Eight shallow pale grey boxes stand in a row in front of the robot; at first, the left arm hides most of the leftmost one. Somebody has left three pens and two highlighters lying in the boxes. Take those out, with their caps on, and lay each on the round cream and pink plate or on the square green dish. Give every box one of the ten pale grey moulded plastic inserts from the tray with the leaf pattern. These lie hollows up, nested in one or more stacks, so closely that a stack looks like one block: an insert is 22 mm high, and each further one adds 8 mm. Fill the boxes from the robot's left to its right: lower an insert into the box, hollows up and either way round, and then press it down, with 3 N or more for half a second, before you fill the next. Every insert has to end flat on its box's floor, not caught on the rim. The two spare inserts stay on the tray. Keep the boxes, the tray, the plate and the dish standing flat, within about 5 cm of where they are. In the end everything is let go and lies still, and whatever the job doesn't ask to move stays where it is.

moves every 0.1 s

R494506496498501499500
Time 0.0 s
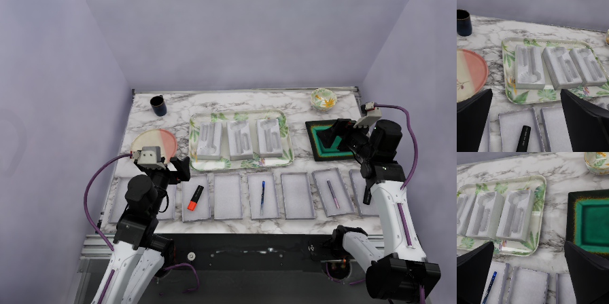C558 R578680378467533588592534522084 L452679353515511598597478487084

R488511493495501498500
R474525484489503495491
R464535476484504493491
R457547469479507490485
R458554466476511488491
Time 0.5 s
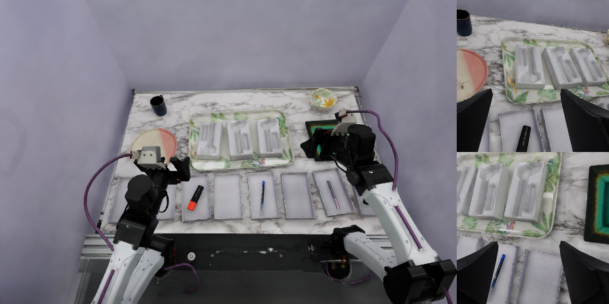C558 R562690370465548581593530522071 L452679353515511598597478487084

R461559466474515487487
R464562467474518485492
R467560468474520485487
R466553470477520485491
R463543473480519487487
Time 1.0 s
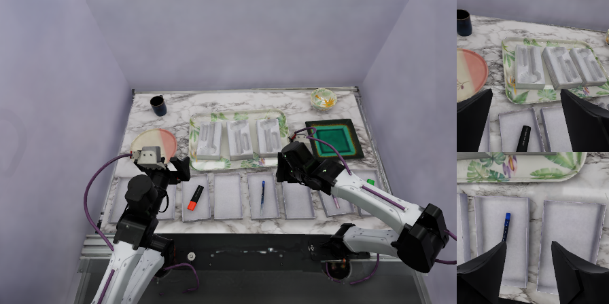C558 R542715355484579559599514508052 L452679353515511598597478487084

R460540474482518488492
R464535476484516490490
R470530478486515491494
R481519484491512494494
R488510489494510496500
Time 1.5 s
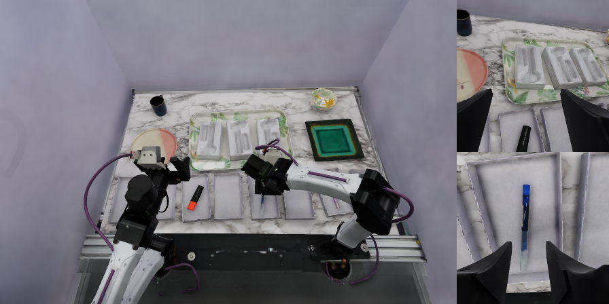C558 R527730346501591541600501494040 L452679353515511598597478487084

R495502493497507497500
R499497497499505498500
R500496498500503498500
R501496498
R501496498
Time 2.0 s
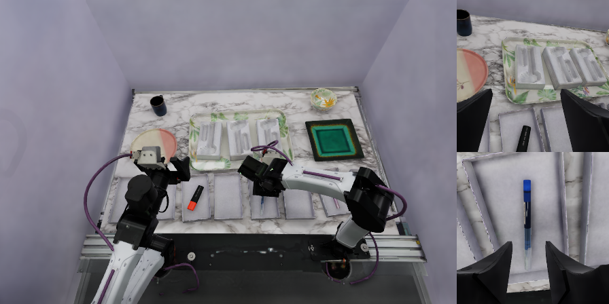C558 R526731345504592540599501490039 L452679353515511598597478487084

R501496499
R501497499
R502498500
R502500501
R502500501
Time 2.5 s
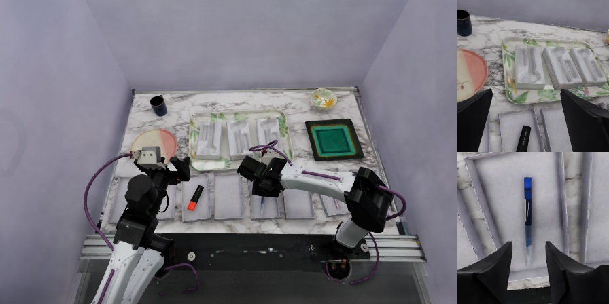C558 R526730344504592540599500489039 L452679353515511598597478487084

R501500502
hold
hold
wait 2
R497514501500500502500
R495529501501500504500
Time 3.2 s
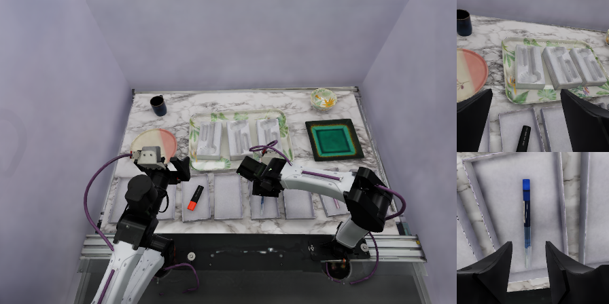C558 R526730345505591540599499489039 L452679353515511598597478487084

R495536501501500504500
R497539500
R497529500500500502500
R498522499499500502500
R500514498499500501492
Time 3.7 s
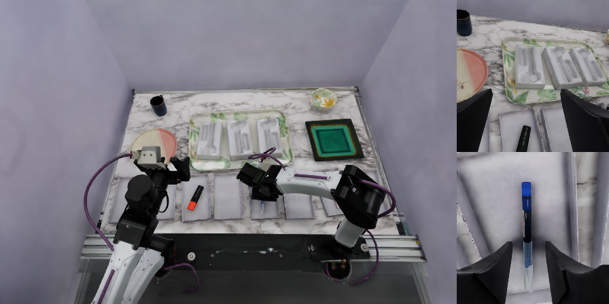C558 R526741345505591540599500489038 L452679353515511598597478487084

R502510498499500500492
R501506498499500500484
R500503499499500500486
R500503499499500500484
R500503499499500500486
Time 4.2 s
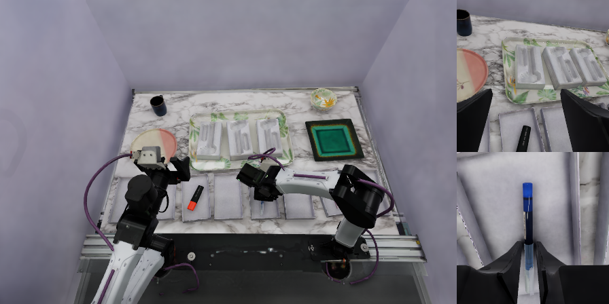C558 R526742345505591541599500489015 L452679353515511598597478487084

R501503499499500500488
R501503499499500500491
R500503499499500500493
R500503499499500500495
R500503499499500500495
R496483500500500502492
R493463500500500504492
R501444506500499503492
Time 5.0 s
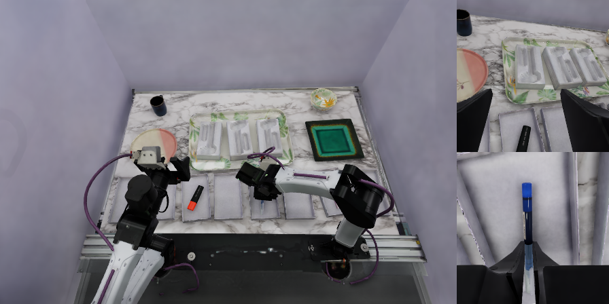C558 R525739346505591540599500489009 L452679353515512598597478487084

R510431511501499503492
R537448524500497501492
R560472535499495498492
R573493544497493495492
R573504546496490495492
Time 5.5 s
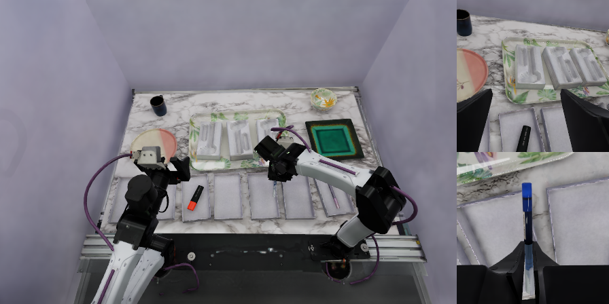C558 R541726359506592540599500485009 L452679353515512598597478487084

R563500550498487498492
R558495554501485501492
R558493557502484502492
R556493560502483502492
R554491564503483502492
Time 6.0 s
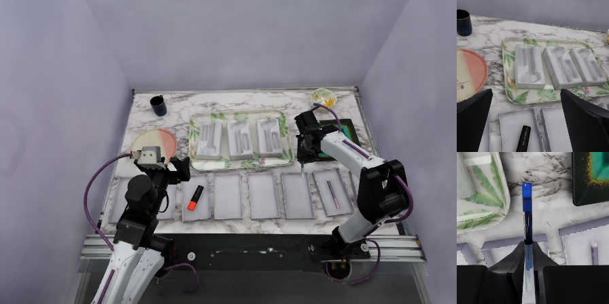C558 R568728379505594535599498489009 L452679353515512598597478487084

R554489566504482502492
R554488565505483502492
R555489564505484502492
R546498554504485502492
R538508543503486502492
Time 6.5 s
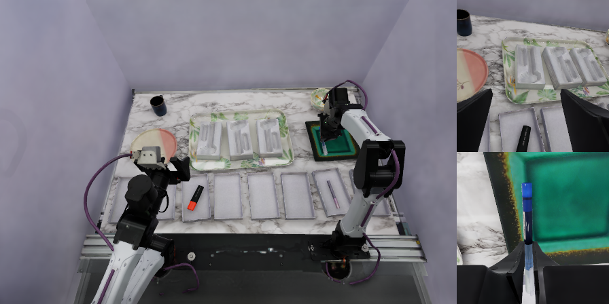C558 R592728403501593537600500498009 L452679353515512598597478487084

R519518523502488501492
R506521512502490502492
R497516509504492502492
R495513508505494502492
R496509507505495501514
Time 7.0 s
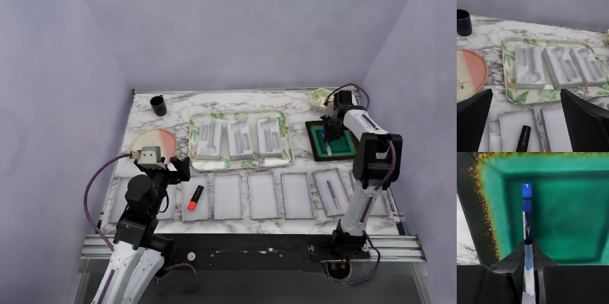C558 R596737406499594535600500504009 L452679353515512598597478487084

R497504506504496501514
R497499506504496501513
R497497506504497501500
R497497505503497502500
R496497504503497502500
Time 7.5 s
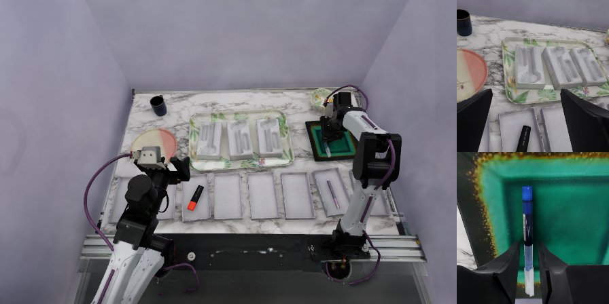C558 R596738407498593537600500505022 L452679353515512598597478487084

R497497503502497501500
R498498501
R499498500
R499498500
R499497500
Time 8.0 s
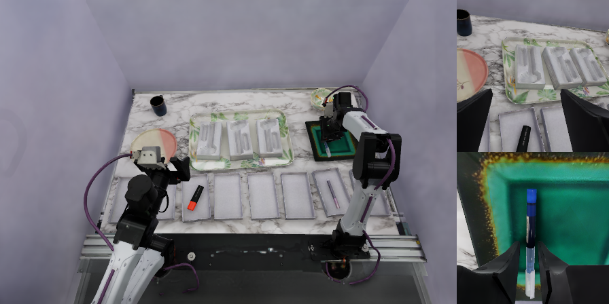C558 R595738407496593538600501507022 L452679353515512598597478487084

R500497500
R500497500
R500497500
R500497500
R500497500
R500497500
R500497500
R500498500
R500498500
R500498500
R500498500
R500498500
R500498500
R500498500
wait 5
R500481501502500501500
R500461503504500500500
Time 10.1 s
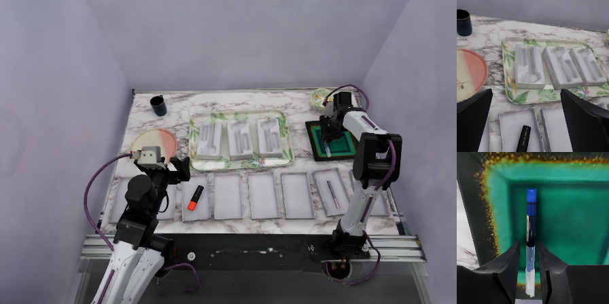C558 R595737407496592538600501507022 L452679353515512598597478487084

R499459480502500501500
R498463459499500501500
R498481436499500501507
R497502422497499501507
R498515417496499501509
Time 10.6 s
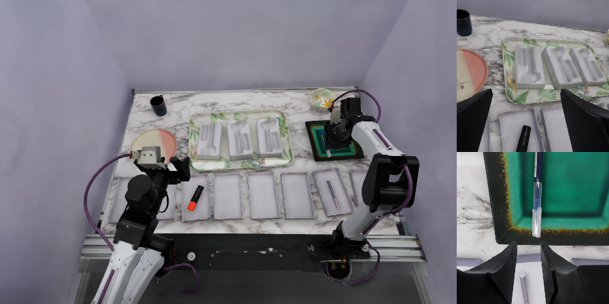C558 R594726387496592539600501508028 L452679353515512598597478487084

R499515422498498500500
R500510426501498500507
R501507426502498500500
R501506434502498500505
R500507441
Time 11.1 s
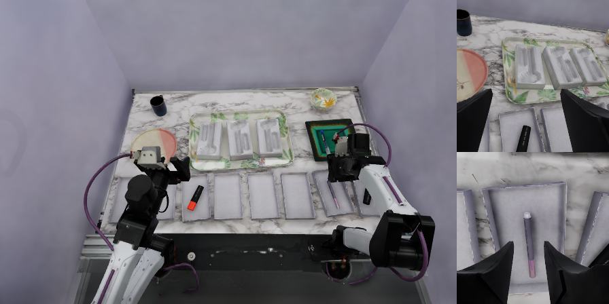C558 R593728358496591542600500509036 L452679353515512598597478487084

R499509455497498501500
R500511465494498501500
R500510478493498501500
R500510487493499501500
R500509492494499501500
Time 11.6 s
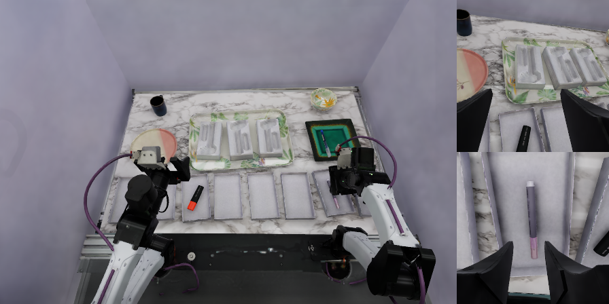C558 R593729347496590543599500511037 L452679353515512598597478487084

R500508494494499501500
R500507495495499501500
R500507495495500501500
R501506496495500501500
R501505497496500501500
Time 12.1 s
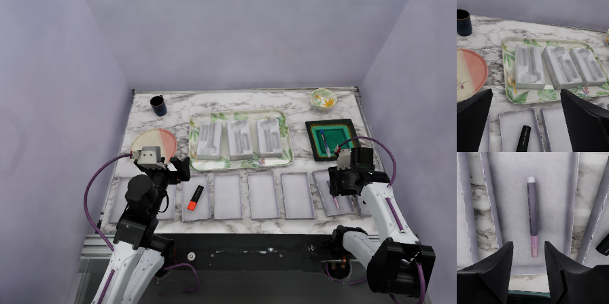C558 R593730346495592540599501511037 L452679353515512598597478487084

R500503498
R500500500
R500498501
R500498501
R500498501
R500498502
R500498502
R500498502
R500498502
R500498502
R500498502
R500498502
R500498502
R501498502
R501498502
R501499502
hold
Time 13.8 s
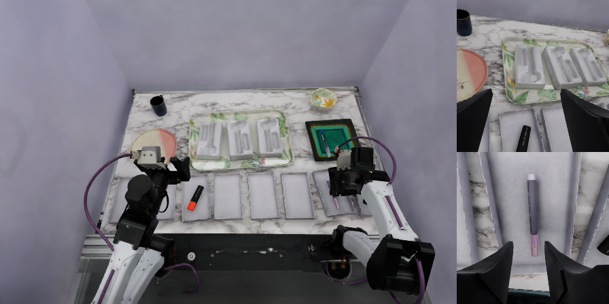C558 R593731345494592538599501512037 L452679353515512598597478487084

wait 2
R503508509503498499500
R505516518505497499500
R506524519505496499500
R505531514503495499500
R502528506501495500500
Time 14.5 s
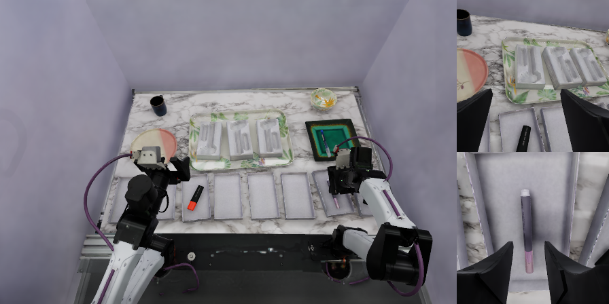C558 R594736350494591540599500513037 L452679353515512598597478487084

R500523502501496500500
R499518500
R499516497
R498515494499498501492
R498514493498498501492
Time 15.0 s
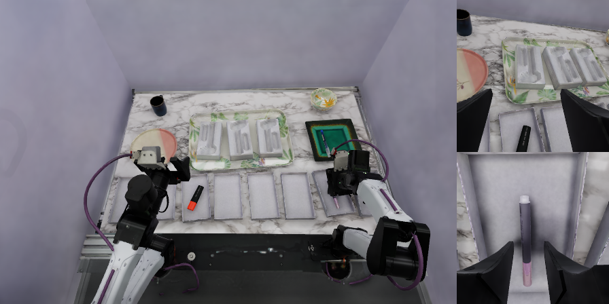C558 R594740350494591541599500515033 L452679353515512598597478487084

R498513491497499501484
R498513490497499501489
R498511491497499501484
R498510492497499501487
R498509493498499501488
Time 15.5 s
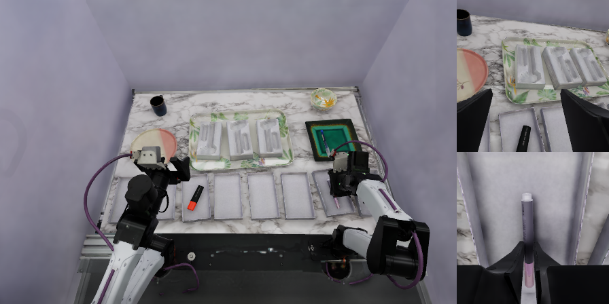C558 R594741349493591540599500515011 L452679353515512598597478487084

R498509493498499501492
R498509493498499501492
R498509493498499501495
R498509494
R499489496499499500491
R499470498500498500491
R499453502499500501491
R500440507499502502491
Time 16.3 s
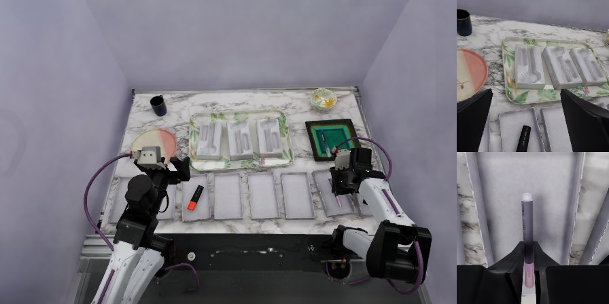C558 R594736349493591540599501516010 L452679353515512598597478487084

R504454531499503501491
R507475548497503499491
R509497563494503500491
R511505571494504501491
R511499579499504500491
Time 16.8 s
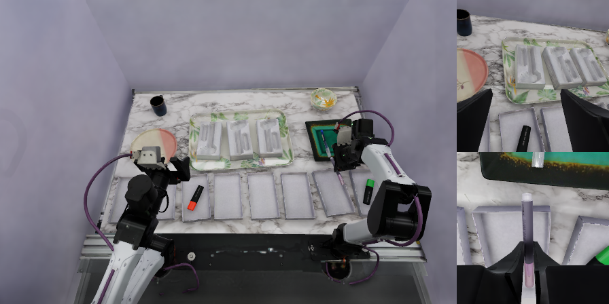C558 R597728368492594534599503515010 L452679353515512598597478487084

R512487588505505499491
R512486591506506499491
R512490588504506499491
R508502570502505499491
R505513552500504499491
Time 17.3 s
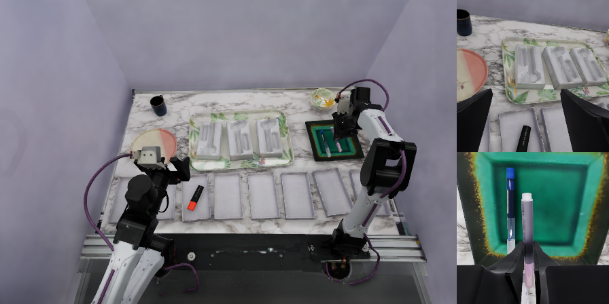C558 R603726403494591540599502510010 L452679353515512598597478487084

R500522524498504499491
R498525511499503499491
R497520506
R497516505
R497512504501502499514
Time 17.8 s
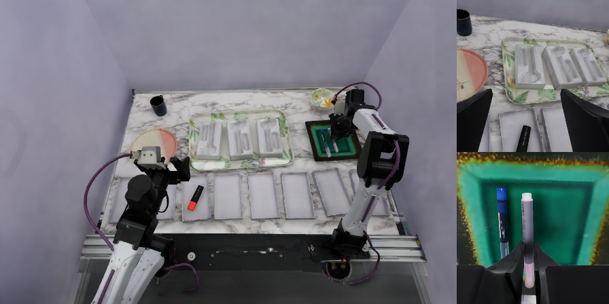C558 R604736408495592538600502509011 L452679353515512598597478487084

R497508504501502499513
R497504504500502499511
R497503502
R497503501
R497502501
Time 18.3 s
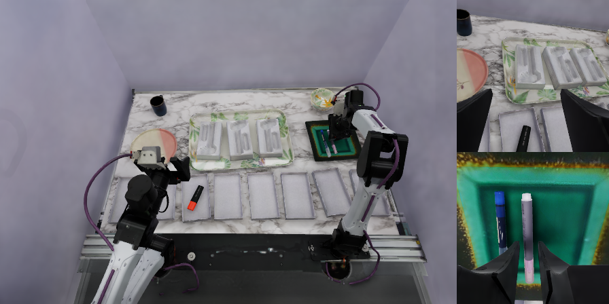C558 R603737409495592539600502508022 L452679353515512598597478487084

R497502501
R498501501
hold
hold
hold
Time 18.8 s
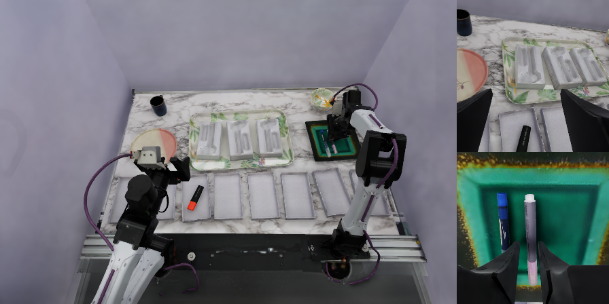C558 R603738409496592538600501507022 L452679353515512598597478487084

hold
R498474504504497501500
R495450507507494502500
R509449482505502501504
R524454455501510500500
R533472429500515500510
R537489418499519500508
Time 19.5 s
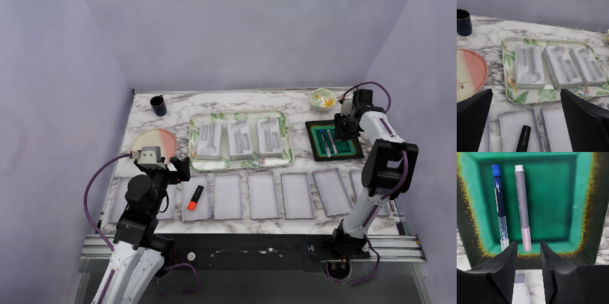C558 R607728398499592540600502500030 L452679353515512598597478487084

R536503416499520500512
R532507420499520500508
R534503424502520499512
R537499424503520498507
R535496431504518498509
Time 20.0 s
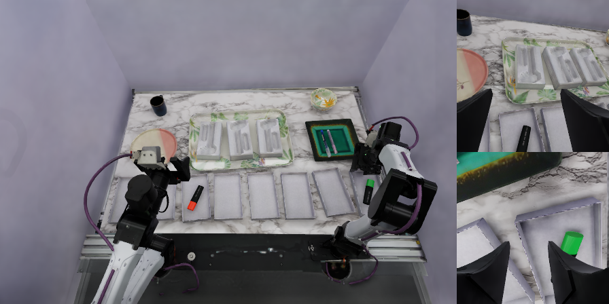C558 R621731364508593535596502471046 L452679353515512598597478487084

R530496439504515498505
R520497457503508498506
R511500469501503499500
R503500485
R498500492501496501500
